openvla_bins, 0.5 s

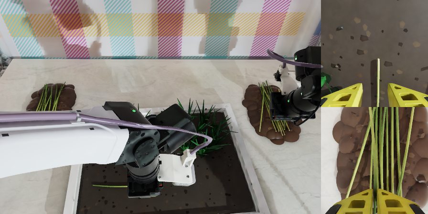R 320 16 708, 0 23 97, 100 2 0, 2. L -29 161 573, 2 49 87, 5 87 -49, 27. Camera 585, 0 -68 -73

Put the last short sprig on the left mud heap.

128 128 128 128 128 128 1 127 132 135 128 128 127 76
